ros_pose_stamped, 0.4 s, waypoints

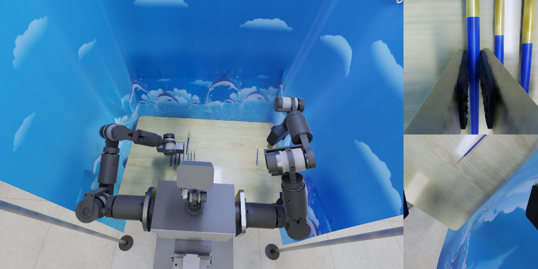R 382 -392 322, 1 -1 -100, 64 -77 2, 86. L 421 178 42, 18 7 -98, 3 -100 -6, 7. Camera -176 -17 1273, 52 1 -85, 5 -100 2
right_pose: {position: {x: 0.3823, y: -0.3917, z: 0.3222}, orientation: {x: 0.939, y: 0.342, z: 0.004, w: 0.009}}
right_gripper: {position: 0.0860}
left_pose: {position: {x: 0.4206, y: 0.1782, z: 0.0418}, orientation: {x: -0.995, y: -0.011, z: -0.089, w: 0.033}}
left_gripper: {position: 0.0074}

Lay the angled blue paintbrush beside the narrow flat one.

right_pose: {position: {x: 0.3820, y: -0.3917, z: 0.3222}, orientation: {x: 0.939, y: 0.342, z: 0.004, w: 0.009}}
left_pose: {position: {x: 0.4093, y: 0.1790, z: 0.0178}, orientation: {x: -0.995, y: -0.023, z: -0.086, w: 0.038}}
left_gripper: {position: 0.0000}
